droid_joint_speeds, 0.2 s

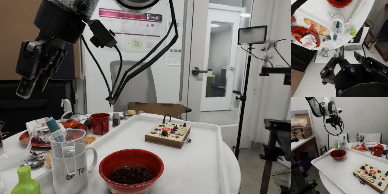R joints 9 32 10 -111 -15 170 0, 686 261 260, 41 19 -89, -51 86 -6, 47. Camera 348 474 310, 40 -90 -18, -91 -41 2

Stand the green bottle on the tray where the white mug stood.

[-0.04, 0.25, 0.24, 0.53, 0.01, -0.86, -0.47, 0.44]
